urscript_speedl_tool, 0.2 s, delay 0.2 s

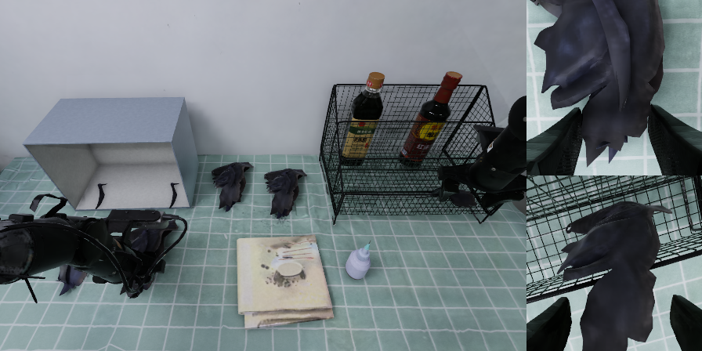R 398 424 349, 10 98 17, 97 -6 -24, 69. L -240 524 238, -2 97 23, 100 2 -1, 46. Camera 561, 1 72 69, 100 -1 0

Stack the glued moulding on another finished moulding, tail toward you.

speedl(in_tool([-0.004, -0.009, 0.008, 0.03, 0.01, 0.01]), a=5) # right
rq_move(76) # right
speedl(in_tool([-0.003, -0.001, 0.000, 0.00, 0.00, 0.00]), a=5) # left
rq_move(150) # left
